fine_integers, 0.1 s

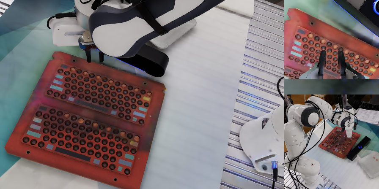R 546 -4 106, -1 -1 -100, -87 -50 1, 24. Camera 385 415 733, 1 -50 -87, -93 -31 18
54642,-355,10630,27112,-15681,-47,2383

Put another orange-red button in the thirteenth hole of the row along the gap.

52875,-4864,11226,27395,-15411,-84,2272
